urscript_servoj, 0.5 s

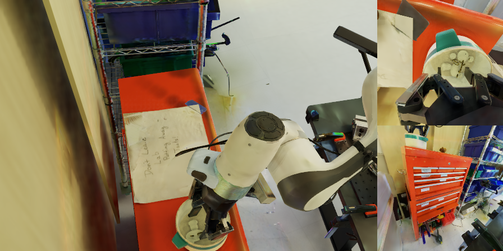R joints 22 45 -7 -67 7 132 -3, 810 245 363, 34 10 -94, -29 96 0, 55. Camera 877 632 1296, -7 -58 -81, -99 11 0
servoj([0.3803, 0.7807, -0.1300, -1.1640, 0.1148, 2.2991, -0.0577])
rq_move(94)

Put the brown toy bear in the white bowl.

servoj([0.3848, 0.7453, -0.1377, -1.1620, 0.1105, 2.2605, -0.0413])
rq_move(95)
